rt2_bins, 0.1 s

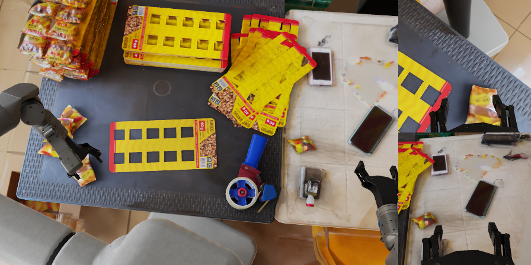R 466 -327 218, 79 21 -58, 27 -96 2, 72. L 157 380 71, -25 -51 -82, -90 44 0, 71. Camera 127 7 1142, 24 11 -96, 43 -90 0

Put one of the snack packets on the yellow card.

0 128 128 128 128 128 128 0 126 131 128 128 127 126 0
